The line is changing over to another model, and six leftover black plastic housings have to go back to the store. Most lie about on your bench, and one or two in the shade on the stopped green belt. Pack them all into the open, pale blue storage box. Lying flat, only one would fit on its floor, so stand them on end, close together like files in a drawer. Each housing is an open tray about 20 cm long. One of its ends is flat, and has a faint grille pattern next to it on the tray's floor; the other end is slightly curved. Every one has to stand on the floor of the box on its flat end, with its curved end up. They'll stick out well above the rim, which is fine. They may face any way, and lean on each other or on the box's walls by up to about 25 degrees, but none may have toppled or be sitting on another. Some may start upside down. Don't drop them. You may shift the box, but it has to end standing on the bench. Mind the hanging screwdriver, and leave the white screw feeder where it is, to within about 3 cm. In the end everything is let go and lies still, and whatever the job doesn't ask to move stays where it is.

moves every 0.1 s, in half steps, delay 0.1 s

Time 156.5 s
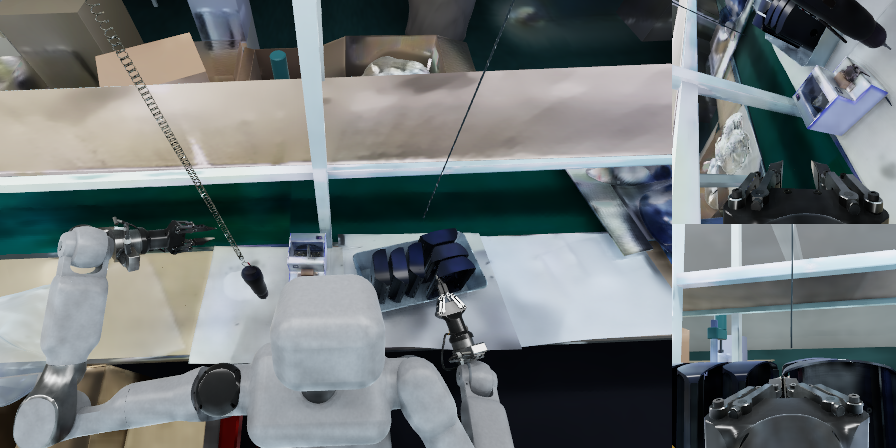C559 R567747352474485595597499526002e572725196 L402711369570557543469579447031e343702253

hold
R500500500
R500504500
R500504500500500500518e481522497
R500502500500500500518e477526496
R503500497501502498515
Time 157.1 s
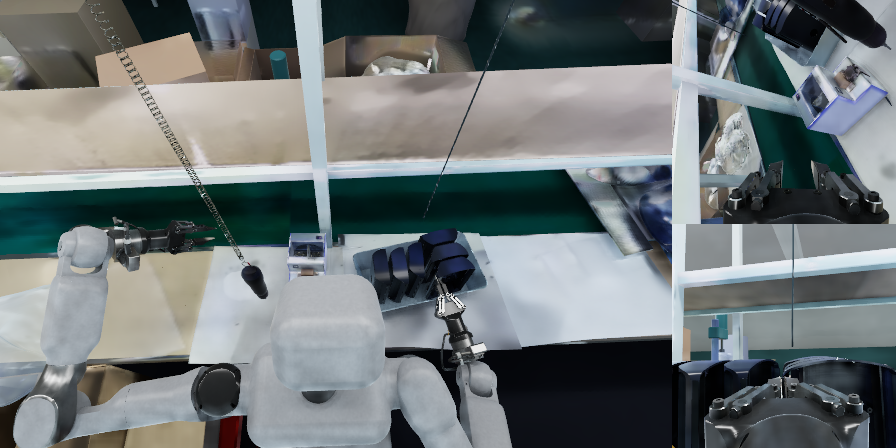C559 R567747352474485595597500526015e571727196 L402711369570557543469579447031e343702253

R502502494501500498505
R504504485
R508506475e470498486
R514508452e454482474
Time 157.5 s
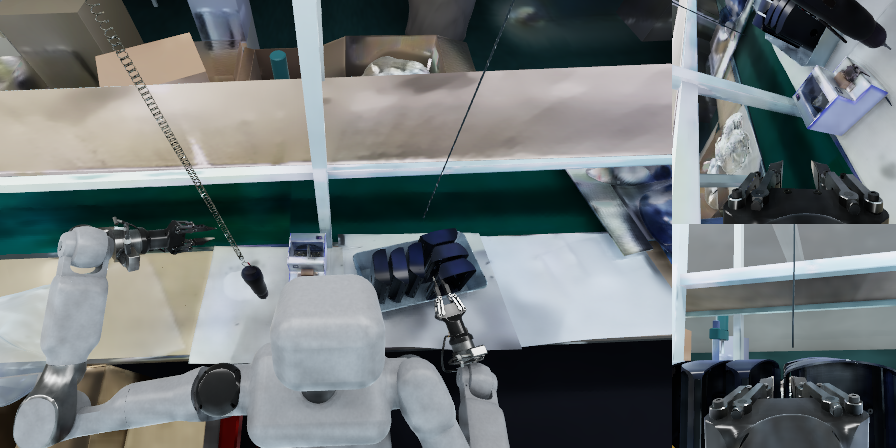C559 R567748349473484595596499527019e567727194 L402711369570557543469579447031e343702253

R520510436
R517502442496500499540
R513490453491498498540
R510480466498500499540
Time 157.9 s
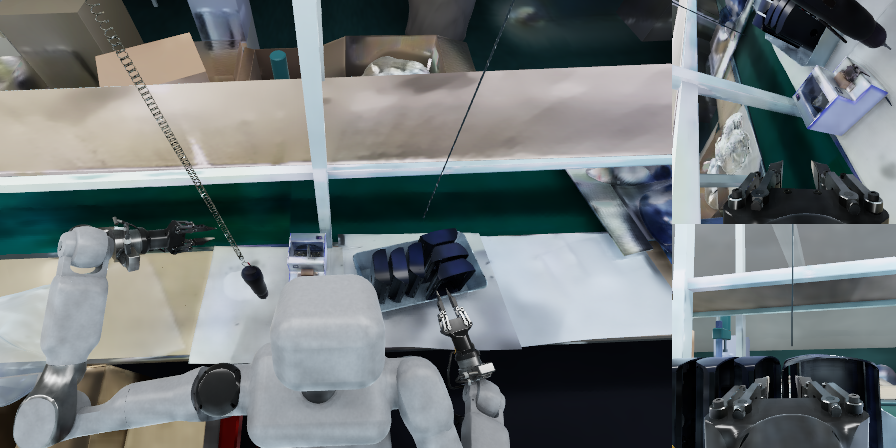C559 R570747338473486595596499527048e560721190 L402711369570557543469579447031e343702253

R508480475504504501522e466490487
R503490487503502503511e474504494
R500494497
R499496502
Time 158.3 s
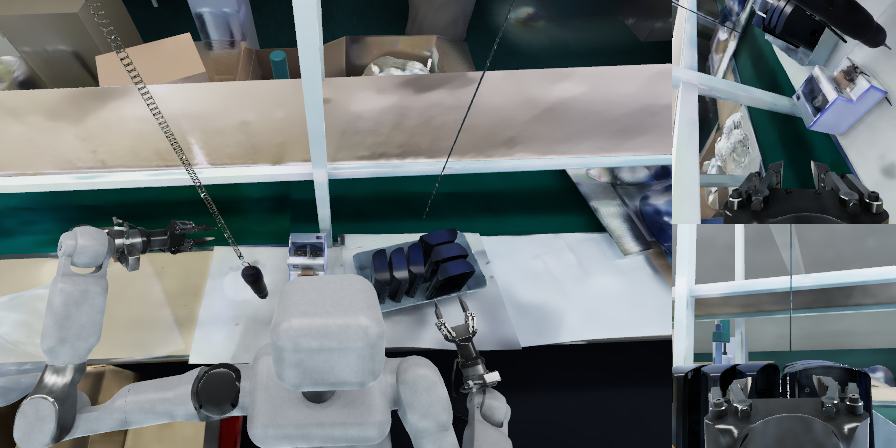C559 R571745335474484595597500526070e556718188 L402711369570557543469579447031e343702253

hold
hold
hold
hold
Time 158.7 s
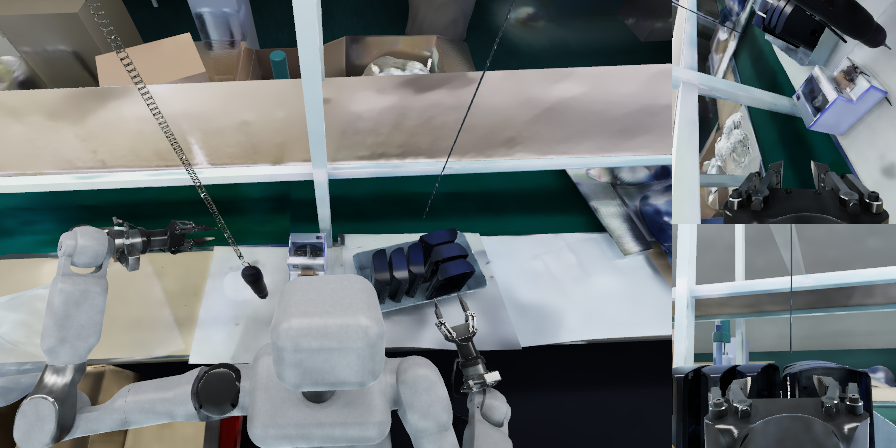C559 R571745335474484595597500526070e556718188 L402711369570557543469579447031e343702253

hold
hold
hold
hold
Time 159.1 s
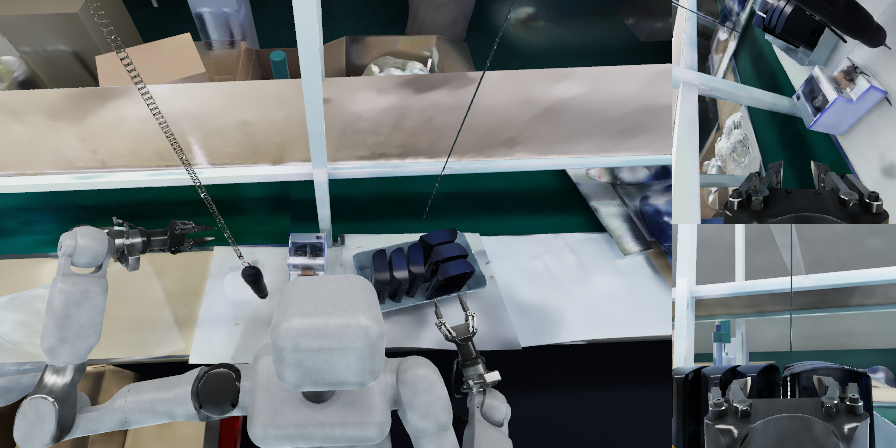C559 R571745335474484595597500526070e556718188 L402711369570557543469579447031e343702253

hold
hold
hold
hold
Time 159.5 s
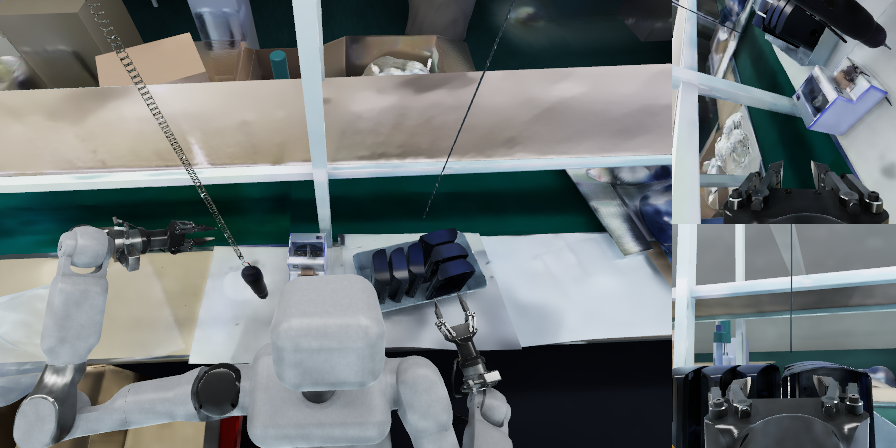C559 R571745335474484595597500526070e556718188 L402711369570557543469579447031e343702253

done
